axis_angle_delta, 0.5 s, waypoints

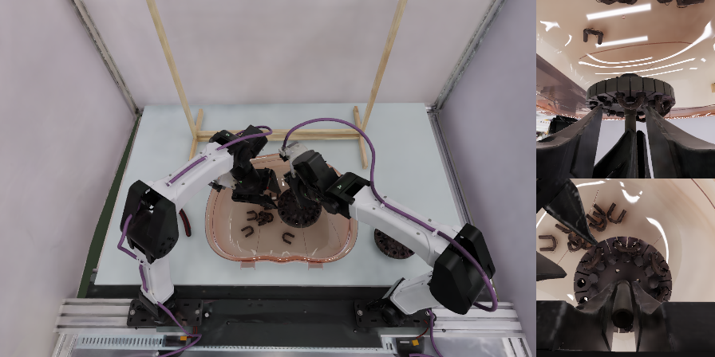R 281 -58 171, 57 36 -74, 55 -84 1, 15. L 281 12 150, -8 -31 -95, 98 -22 -1, 43. Camera -160 -7 976, 52 3 -85, 1 -100 -4

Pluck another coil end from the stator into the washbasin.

right position: -0.1 -0.1 -0.3; rotation: -0.50 -0.02 0.87 0.7; gripper: 0.0
left position: 0.1 -1.3 -1.8; rotation: 0.61 -0.60 0.53 0.5; gripper: 4.3
